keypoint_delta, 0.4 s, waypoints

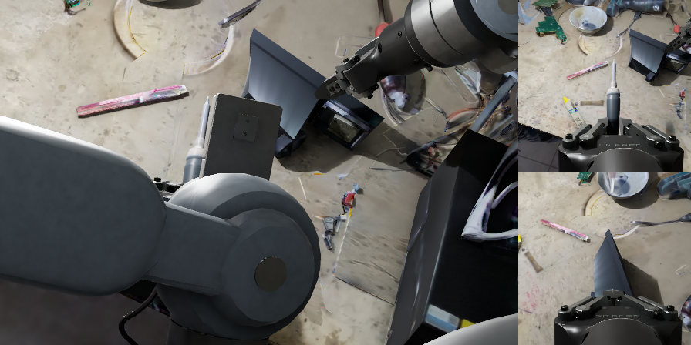R 257 771 582, -28 93 22, 68 3 73, 0. L 123 733 418, 5 82 57, 100 0 -8, 17. Camera 870, 21 83 52, 97 -24 0

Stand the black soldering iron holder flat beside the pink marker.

R528494491495510476529488560 L500500500483500501517500499
